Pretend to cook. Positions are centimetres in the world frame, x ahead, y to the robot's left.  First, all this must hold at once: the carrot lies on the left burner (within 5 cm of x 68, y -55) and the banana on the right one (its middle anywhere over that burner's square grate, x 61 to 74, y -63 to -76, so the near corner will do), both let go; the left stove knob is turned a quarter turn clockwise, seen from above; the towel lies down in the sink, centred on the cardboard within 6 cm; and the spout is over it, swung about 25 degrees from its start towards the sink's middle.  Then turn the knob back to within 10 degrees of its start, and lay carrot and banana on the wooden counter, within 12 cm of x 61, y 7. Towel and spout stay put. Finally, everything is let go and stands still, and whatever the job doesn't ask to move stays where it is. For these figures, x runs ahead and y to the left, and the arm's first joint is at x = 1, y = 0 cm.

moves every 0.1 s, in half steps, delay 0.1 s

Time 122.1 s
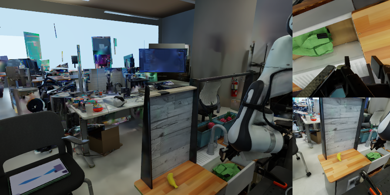C516 R603637435489591539403500474038e628486373

R576488545504518502500
R574490551502518502500
R571492557502518504500
R569492564502518504500
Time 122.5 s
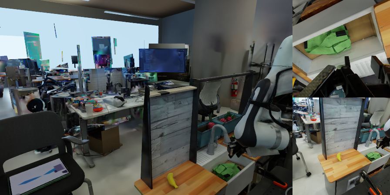C516 R616636440493591541401500484038e634485373

R568494570502518502500e524508506
R568496572502520502500e517510508
R564498576502520502500
R559498578502520502500
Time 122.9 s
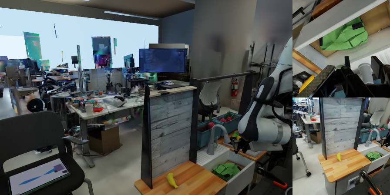C516 R628634448497591542400499495038e638485374

R555502581502518502508
R557506583502520502508
R557510587502520502506
R556516589502522502500
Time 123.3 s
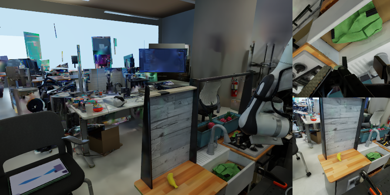C516 R638632457501591541400499504046e639486374

R552520593502522502508
R548522597504522502508
R543524600504522502506
R539526602504522500500
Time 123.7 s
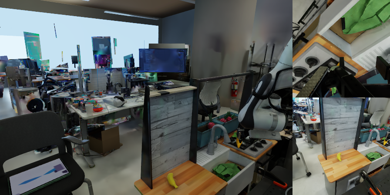C516 R646631467504591541401498514054e640488376

R537528604502522500507
R535528605504520500507
R533528607504520500507
R533530607504520502500
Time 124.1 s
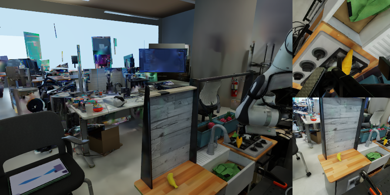C516 R654632480509591540403498525062e637495379

R532532609504520502507
R531532609504518500507
R518532586504514500506
R513532579504512500506
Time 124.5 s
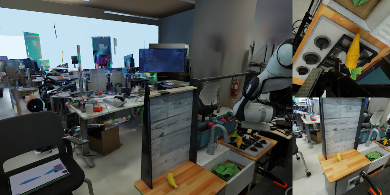C516 R660632492512591539406498535069e634503382

R510534571504510502506
R510532567504510502506
R511530561504508502500
R509530553504508502500
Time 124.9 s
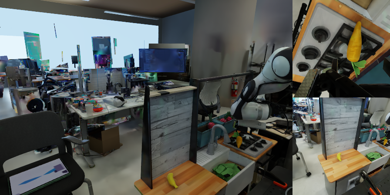C516 R662633500515591538408498540075e633510384

R506528547504506502500
R502528542504504502500
R501528538
R501528536504504502500
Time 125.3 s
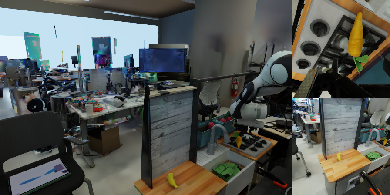C516 R664633505516591538410498543075e634515385

R501528534
R501528530
R498526526
R496526520
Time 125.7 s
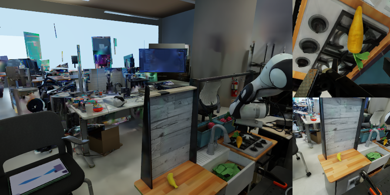C516 R665633508517591538410498544075e634518386

R495526516
R495526514
R497524512
R497524512
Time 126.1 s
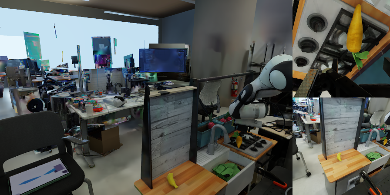C516 R665634509517591538410498544075e634519386

R497522510
R499514510
R501506508
R501498506
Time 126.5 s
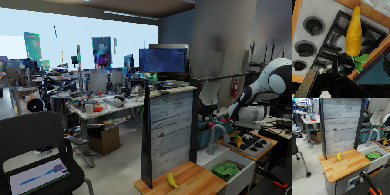C516 R664637509516591539411497545075e634522387

R504494502
R502494500
R500498496
R498500496
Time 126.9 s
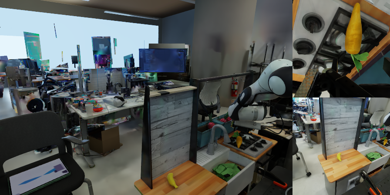C516 R665637511516590540410496544075e634523387

R496500496
R496500496
R496500496
R496500496
R496500496
R496500496
R496500496
R498498496
R500498496
R500498496
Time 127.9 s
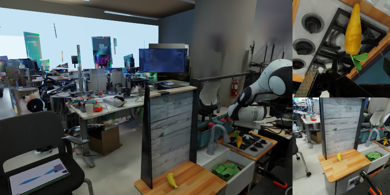C516 R665637510516591539410496544075e634523387

R500498496
R500498496
R500496498
R500496498
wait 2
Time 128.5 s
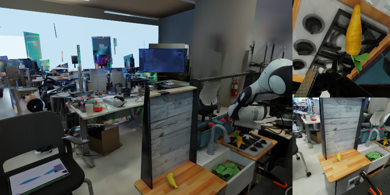C516 R665637510516591539410496544075e634523387

hold
hold
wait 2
R503520508500502500491
R509542517500504500491
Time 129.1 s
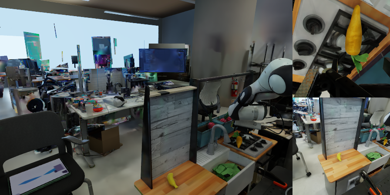C516 R665636510516591539410496544075e634522387

R510560521500504500485
R513570529502504500492
R511560531502504500493
R507556533
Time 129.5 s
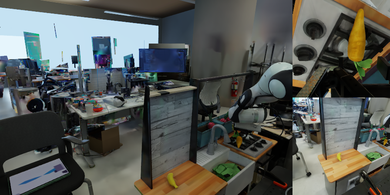C516 R666642509515591537411497545057e635527387

R505548533
R501536530
R504534528
R504532524
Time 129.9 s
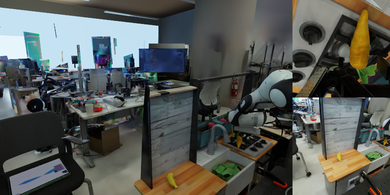C516 R666647511515592537411496545057e637534387

R504532522
R504530520
R502530520
R502530520
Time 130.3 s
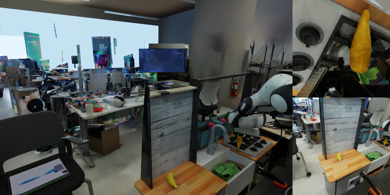C516 R667650512514592537411495545057e639539387

R504528518
R505524516503502494500
R505518514503502494500
R503514512503502494500
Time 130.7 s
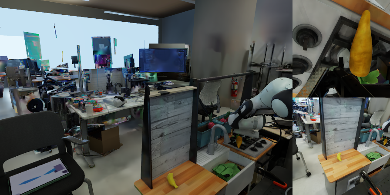C516 R667653513514592538411495546057e640543386

R503510512
R503510510
R505510510
R501508512502502496460
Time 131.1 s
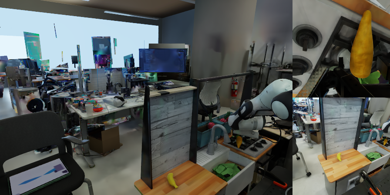C516 R667653513514592538411495546057e640544386

R497500516504500498460
R494490518504500498460
R495486516504500500460
R499486510502500500465
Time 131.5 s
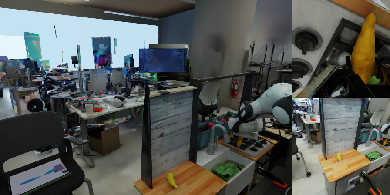C516 R667656514517591538412497547031e641548385

R500492504500500500473
R500498498500500500473
R502500496500500500473
R502502496
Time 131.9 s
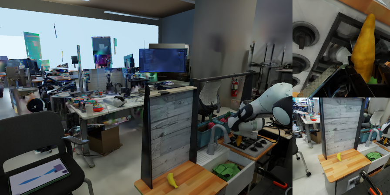C516 R667654515517591539411496546028e641549385

R500502496
R500502496
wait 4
R498496500
R496496500
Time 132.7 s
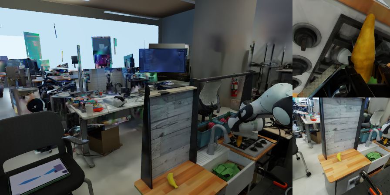C516 R667655515517591538412497547028e641549385

R496496500
R496496500
R496496500
R496496500
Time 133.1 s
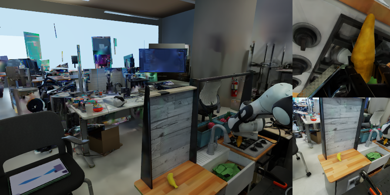C516 R667655515517590539412497547028e641549385

hold
hold
hold
hold
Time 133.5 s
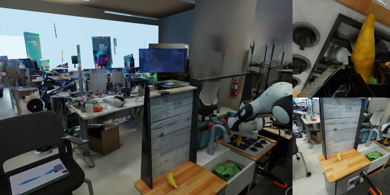C516 R667654515517591539412496547028e640548385

hold
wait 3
R505480486
R511458471
R512438453
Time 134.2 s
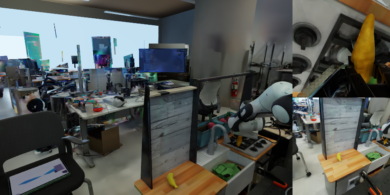C516 R667654514517590539411496546028e640545386

R509424439
R503422422
R496424409496502504490
R489438397494498503490
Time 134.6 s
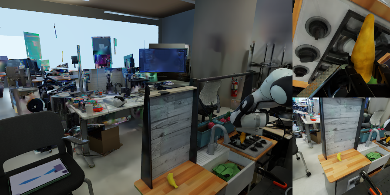C516 R669644510517590541411497545027e638529387

R484448388494494501490
R476462385494490501490
R472472385496488502490
R470482389496488502490
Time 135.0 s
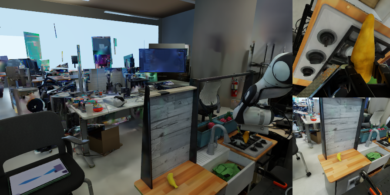C516 R666638497515591539409497540027e636512385

R469488393496488502490
R473492399496488500490
R474492403498488500490
R476492408498488500490
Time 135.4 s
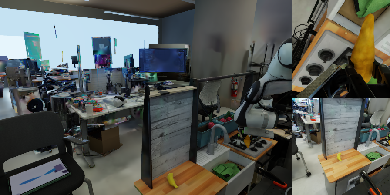C516 R658638482511592538405498533027e635501382

R476492410498488500490
R478492412498488500490
R477492416498486500490
R475492419498486500490
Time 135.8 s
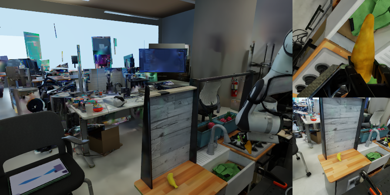C516 R652639470509592538403499526027e636495379

R473494421498486500490
R470494425500484498490
R466494427500484498490
R464494431500486498490
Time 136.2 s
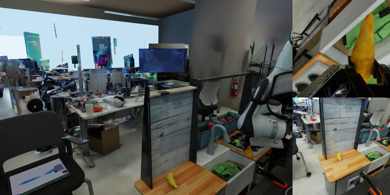C516 R644639457505593537401499517027e637490377

R462494434498486500490
R457494440498488500490
R455494444500488498490
R450494449500488498490
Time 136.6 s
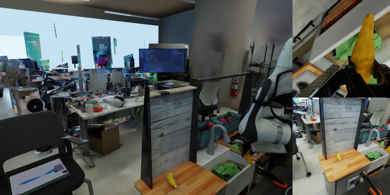C516 R634639444502594535400499506027e636487374

R446494451500488498490
R441496459500488498490
R439494464500490498490
R436494470500490498490
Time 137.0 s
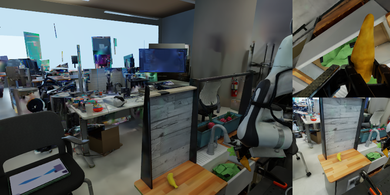C516 R624639435499594534400500498027e632485373

R434496474500490498490
R433496480500492498490
R433498484502492498490
R431500490502492498490
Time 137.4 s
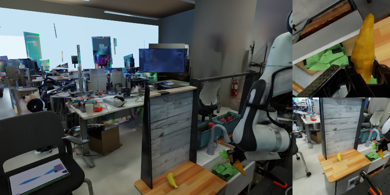C516 R610639428496595532401500487027e624484370

R428502494500492498490
R428506502500494498490
R425508507500494498490
R424512517498492498490
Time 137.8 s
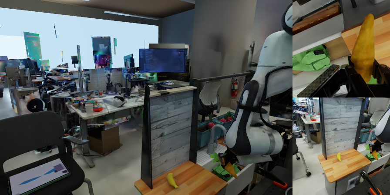C516 R596639423493595531402500479027e616484368

R423516525498492498490
R425520535498492496490
R424526541498492496490
R422534543498492496490
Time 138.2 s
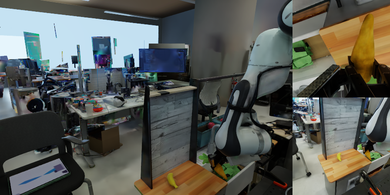C516 R582639421491595529404500470027e608484364

R422540545498492498490
R429554548500492498490
R439564551500492496490
R455576552
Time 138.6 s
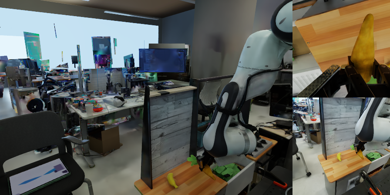C516 R569642422488596527407499462027e601487362

R467580551
R482568549
R492562545502506498490
R498556544502508498490
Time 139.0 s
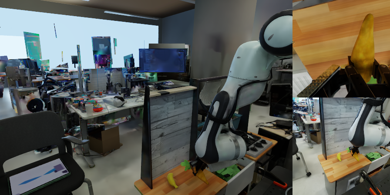C516 R563650424488596526409500459027e596495364

R500550544502508498490
R500546542502508500490
R502540540502508500490
R503538538502508500490
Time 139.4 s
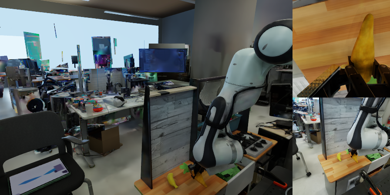C516 R562655425489596526409500459027e594500365

R505538539502508500490
R505538537502508500490
R505536537502508500490
R507530537502508500490
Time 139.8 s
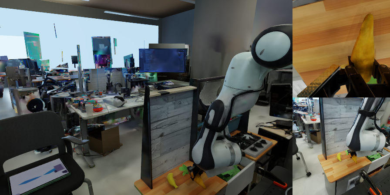C516 R562657425489596526409500459027e594502366

R507524535502508500490
R507520535504508500490
R507518535504508500490
R509516535502508500490
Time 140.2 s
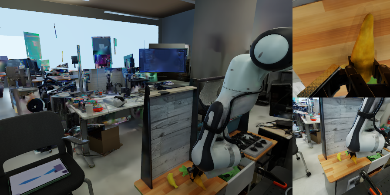C516 R561659426489596526409500459027e593504367

R507516531502506500490
R504512522502506500524
R501508510500504500524
R498502502500502500524
